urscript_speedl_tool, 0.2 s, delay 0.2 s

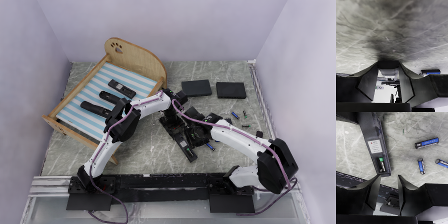R 138 879 338, -10 97 23, 92 0 39, 36. L 57 942 415, 13 97 -20, 86 -1 52, 41. Camera 958, 1 86 50, 100 -2 0

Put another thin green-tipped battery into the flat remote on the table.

speedl(in_tool([0.089, 0.107, 0.043, -0.13, 0.31, 0.21]), a=5) # right
rq_move(147) # right
speedl(in_tool([0.000, 0.000, 0.000, 0.00, 0.00, 0.00]), a=5) # left
rq_move(255) # left
